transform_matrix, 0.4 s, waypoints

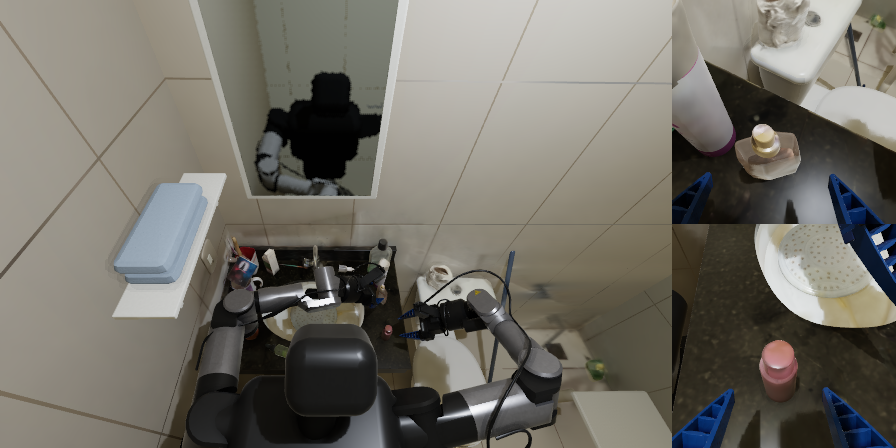R 319 -281 100, 5 77 -63, 100 -6 -1, 55. L 453 -199 105, 34 -66 -66, -89 -47 1, 69. Camera -77 -28 1114, 65 -2 -76, -1 -100 1
right matrix: 0.045 0.998 0.046 0.319 0.631 -0.064 0.773 -0.281 0.774 -0.006 -0.633 0.100; gripper: 0.055
left matrix: 0.312 -0.885 0.345 0.453 -0.585 -0.465 -0.665 -0.199 0.749 0.006 -0.663 0.105; gripper: 0.069

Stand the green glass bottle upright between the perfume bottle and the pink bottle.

right matrix: 0.047 0.998 0.047 0.319 0.632 -0.066 0.772 -0.281 0.774 -0.006 -0.633 0.100
left matrix: 0.398 -0.795 0.458 0.480 -0.440 -0.604 -0.665 -0.182 0.805 0.063 -0.590 0.251; gripper: 0.070
